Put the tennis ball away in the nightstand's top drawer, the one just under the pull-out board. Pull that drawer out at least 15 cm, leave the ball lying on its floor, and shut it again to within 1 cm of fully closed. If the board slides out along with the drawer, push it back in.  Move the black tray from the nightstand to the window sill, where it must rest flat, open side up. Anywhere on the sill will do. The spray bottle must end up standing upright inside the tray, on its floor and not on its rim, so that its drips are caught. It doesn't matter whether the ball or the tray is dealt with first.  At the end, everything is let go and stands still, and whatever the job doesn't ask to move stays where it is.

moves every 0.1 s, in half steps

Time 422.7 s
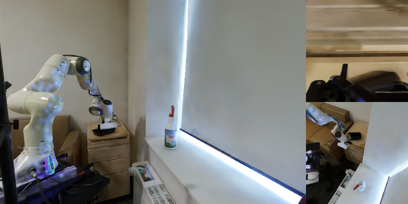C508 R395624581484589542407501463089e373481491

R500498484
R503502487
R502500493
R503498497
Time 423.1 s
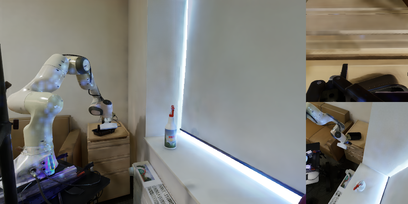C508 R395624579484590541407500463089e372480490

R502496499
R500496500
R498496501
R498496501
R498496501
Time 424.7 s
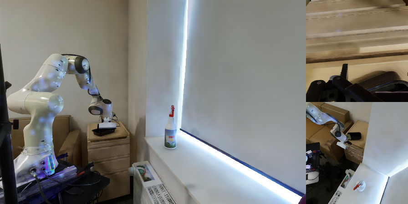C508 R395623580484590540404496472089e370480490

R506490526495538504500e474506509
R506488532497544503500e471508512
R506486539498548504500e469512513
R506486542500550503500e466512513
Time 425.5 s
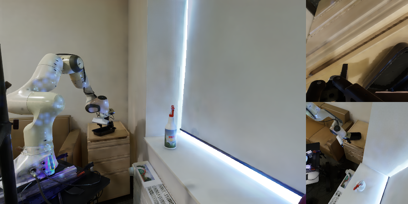C508 R393616588495591541404485522089e361479491

R505484550507550505500e465520514
R504484549508548504500e466522515
R506488547508546504500e469522516
R504490546508542504500e470524517
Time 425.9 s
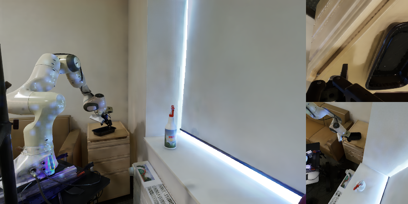C508 R391612593501590544413479544089e356479490

R505492543507536502500e473524517
R508496540507530499500e476526518
R509502536506524498500e481526518
R512508529505516496500e487526519
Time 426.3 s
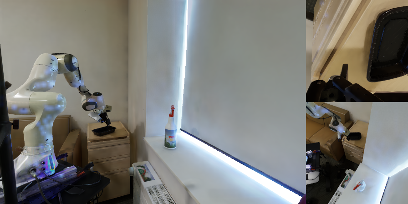C508 R390608596504589546421475556089e353479490

R513512525503508495500e493526519
R516514523502504493500
R517514520502502493500
R514516520502502493500
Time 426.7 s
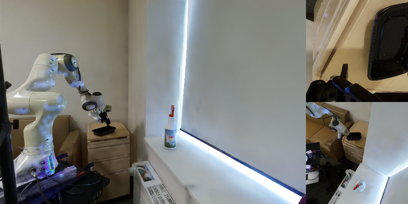C508 R390608596505589546423474558089e352480490

R512516521502502493500
R510516518502502493500
R509512514
R504508507
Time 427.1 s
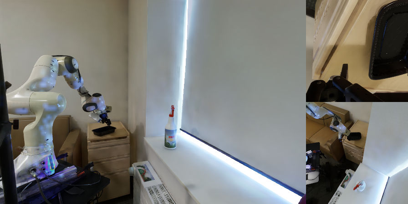C508 R392610599508588546422477558089e352482492

hold
R500494500
R500492497
R499492496
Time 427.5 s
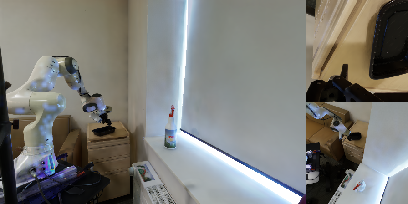C508 R392611599509588547422477558089e352483493

R498494494
R496494495
R496494495
R496494495
R496496495
R496496493
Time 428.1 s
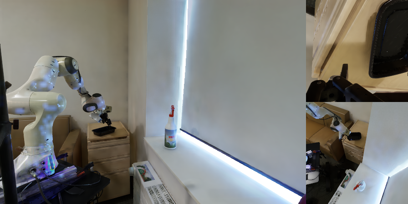C508 R392610600509588547422477558089e352483493

R496500493
R496500493
R498502494
R497502497
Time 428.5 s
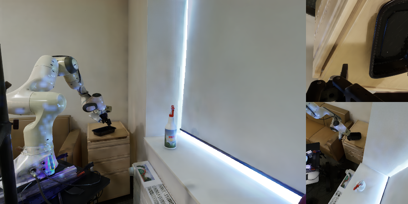C508 R392610599509588547422477559089e352483493

hold
hold
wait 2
R499526514501498502460
R502552530501498502460
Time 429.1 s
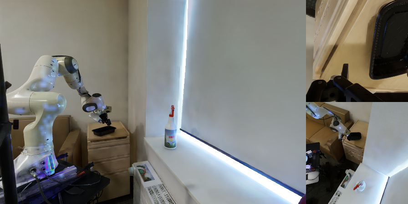C508 R391611599508588546423476559079e352483493

R503570541500498500460
R514570545502498499470
R520572549502500499486
R520568549502500499493
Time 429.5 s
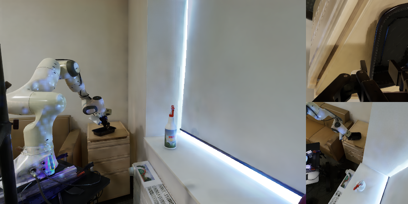C508 R390618601507589546423476559040e352489496

R518560547
R516554544
R515546540
R514542535
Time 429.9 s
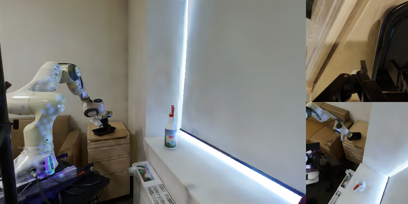C508 R391623605508589546422477558040e352494500

R513538531
R512536529
R513536528
R513536528
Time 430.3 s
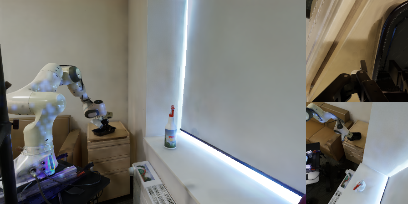C508 R391626607508589546422477558040e352497501

R512532524
R512528521
R511524519
R511520517
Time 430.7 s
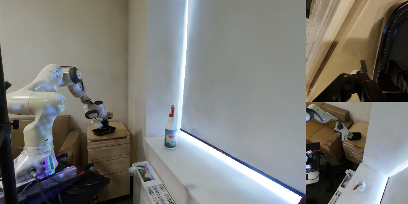C508 R391627608508589546422477558040e353499502

R511518517
R512518514
R509514511
R504508507
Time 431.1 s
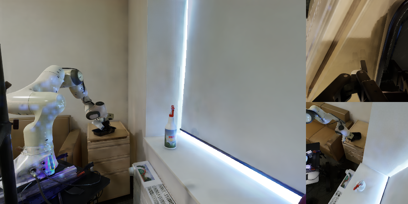C508 R393630609507588546422476558040e354501503

hold
R496496501
R496494498
R499496496
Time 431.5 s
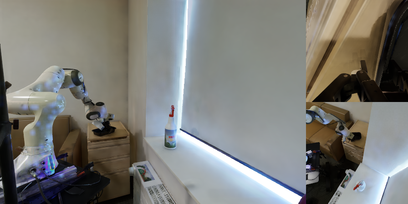C508 R393630610507588547423475558040e354502503

R499496496
R501496494
R501496494
R501496494
R501496494
R501496494
R501496494500498497460
R501496494500498497460
R498496494499498498461
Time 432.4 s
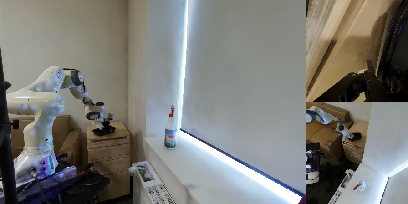C508 R393630610508588547423476558017e354502503

R496498495500498500478
R496498495500498500488
R497498497500498500488
R500498500500498500488
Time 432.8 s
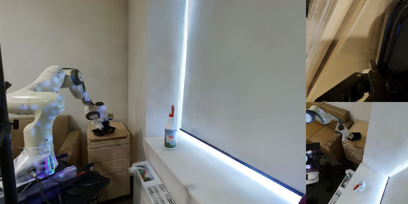C508 R393630609508588547422476558012e354502503

hold
hold
hold
hold
R506454492
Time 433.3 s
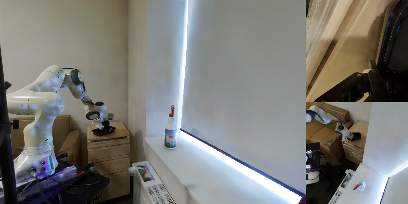C508 R393629609508588547422476558012e354500502

R509408482
R524386454500504500490
R534382425500506500490
R537412404497508503490
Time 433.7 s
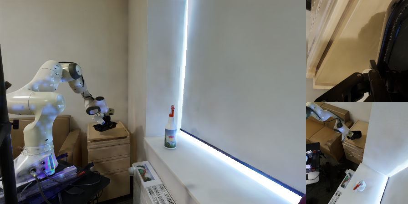C508 R397615605510587549423476559012e355490498

R539442394497510503490
R543464396498510501490
R536480421500510500490
R535482429501508502490
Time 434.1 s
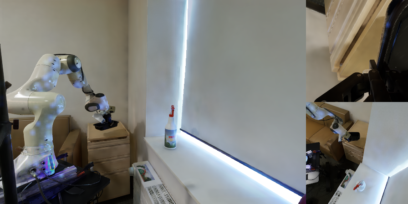C508 R404609591512587547425477562012e358479490

R537478432503510500490
R544474427503510500490
R535474442503510500490
R535470439504510502490
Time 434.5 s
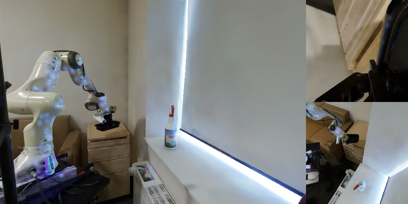C508 R410607581515587547427478565012e362474486

R537468435504510502490
R542468429504512502490
R535472442504510502490
R537470441504510502490
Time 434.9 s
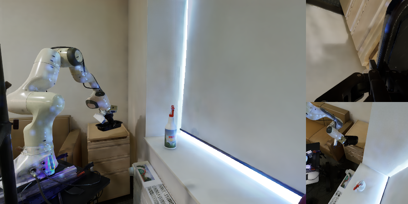C508 R416604570517587547430477568012e365470481

R540470438506510501490
R546468430506512501490
R541470443506510501490
R541468443506510501490
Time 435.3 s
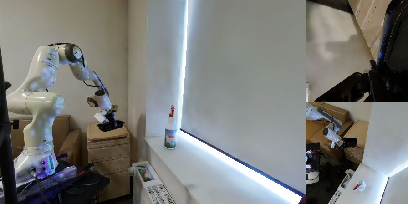C508 R422601560521586546433478571012e366466476

R539468441507510502490
R543466436507510502490
R536470449507508502490
R535468448508508504490
